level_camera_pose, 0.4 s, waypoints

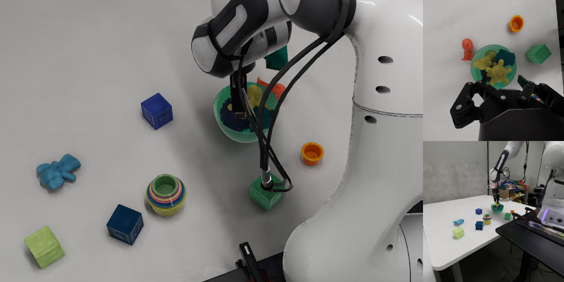R 65 1015 814, 9 99 -8, -5 -8 -100, 88. Camera 1135, 0 82 57, 100 0 0
R516754453509599492495492400088

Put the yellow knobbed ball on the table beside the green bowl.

R516755455509599494494495400044
